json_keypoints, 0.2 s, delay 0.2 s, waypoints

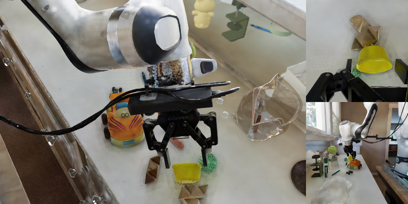R 430 -183 45, -11 -51 -85, -76 60 -26, 72. Camera 180 -445 603, 37 58 -73, 84 -54 0
{"arm": {"points": [443.5, -120.8, 147.5, 465.2, -209.9, 57.4, 395.4, -155.1, 33.4]}}

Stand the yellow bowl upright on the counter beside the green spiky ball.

{"arm": {"points": [440.3, -128.0, 136.9, 464.3, -215.1, 45.6, 395.5, -160.0, 20.9]}}
